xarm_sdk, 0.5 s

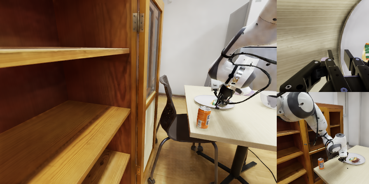R 671 -321 37, 39 -7 -92, 70 -62 34, 26. Camera 94 407 385, 90 -31 -31, -32 -95 0
arm.set_servo_cartesian([670.7, -321.2, 36.7, 159.6, -11.1, 52.7])
arm.set_gripper_position(257)

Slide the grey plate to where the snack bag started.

arm.set_servo_cartesian([683.0, -328.8, 21.1, 157.6, -11.3, 53.2])
arm.set_gripper_position(183)
